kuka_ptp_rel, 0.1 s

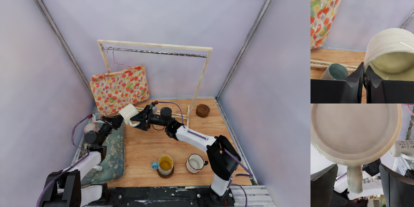R joints 40 105 74 30 -37 88, 314 128 301, 23 97 -2, 1 -2 -100, 69. L joints 1 76 27 68 30 -41, 372 210 283, 83 -48 29, -56 -66 50, 6. Camera -55 1 873, 66 1 -75, -1 -100 -3

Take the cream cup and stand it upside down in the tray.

R: PTP_REL {A1 0.00, A2 0.03, A3 0.00, A4 0.05, A5 0.00, A6 -0.10}
R: GRIP(69.9)
L: GRIP(0.0)
